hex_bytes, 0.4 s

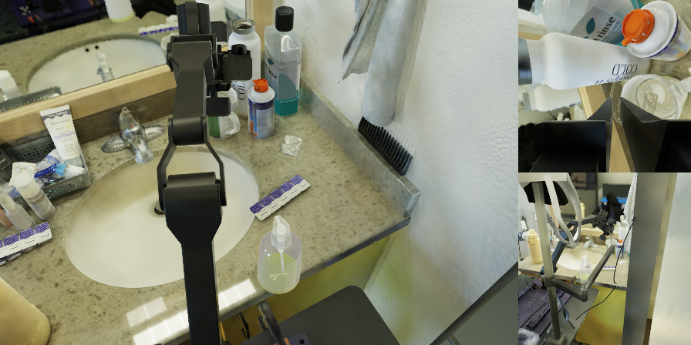R -85 547 735, 17 66 74, 1 75 -67, 6. Camera 725, -1 77 64, 100 1 0

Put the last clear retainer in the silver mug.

70591E9BA79E78A8F5FFF
